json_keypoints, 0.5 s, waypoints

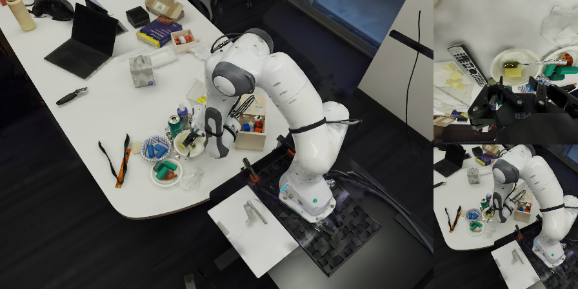R 496 179 94, 39 12 -91, -30 95 0, 73. Camera -230 566 1274, 44 -33 -83, -59 -80 0
{"arm": {"points": [449.9, 164.4, 203.8, 510.4, 134.7, 94.3, 482.2, 223.0, 93.9]}}

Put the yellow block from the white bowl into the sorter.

{"arm": {"points": [476.9, 173.1, 140.7, 536.3, 144.1, 30.6, 510.0, 231.9, 31.4]}}
